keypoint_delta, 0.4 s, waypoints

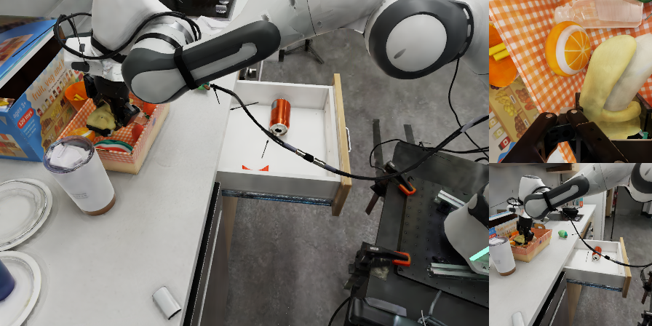R -321 541 580, -38 92 9, 77 37 -52, 53. Camera 809, 0 77 64, 100 0 0

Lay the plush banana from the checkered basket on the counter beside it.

R538416487536518480474487522
